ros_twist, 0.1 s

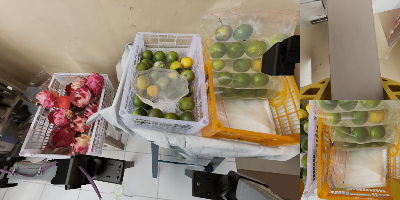R 277 -269 990, 47 2 -88, 3 -100 -1, 93. L 80 624 351, 81 28 -51, -17 95 25, 43. Camera 58 -5 1238, 40 12 -91, 13 -99 -7

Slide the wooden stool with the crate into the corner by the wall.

right_twist: {linear: {x: 0.000, y: 0.000, z: 0.000}, angular: {x: 0.00, y: 0.00, z: 0.00}}
right_gripper: {position: 0.093}
left_twist: {linear: {x: 0.062, y: -0.020, z: 0.004}, angular: {x: 0.11, y: -0.01, z: -0.09}}
left_gripper: {position: 0.000}
